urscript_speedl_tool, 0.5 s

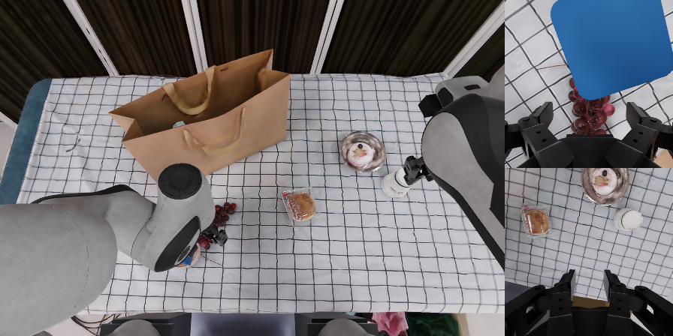R 326 550 208, -2 100 -5, 98 3 21, 34. L -124 794 147, -3 100 -6, -85 0 53, 85. Camera 860, 0 93 37, 100 0 0

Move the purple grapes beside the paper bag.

speedl(in_tool([0.002, 0.002, 0.000, 0.00, -0.01, 0.01]), a=5) # right
rq_move(152) # right
speedl(in_tool([-0.001, 0.000, 0.000, 0.00, 0.00, 0.00]), a=5) # left
rq_move(0) # left
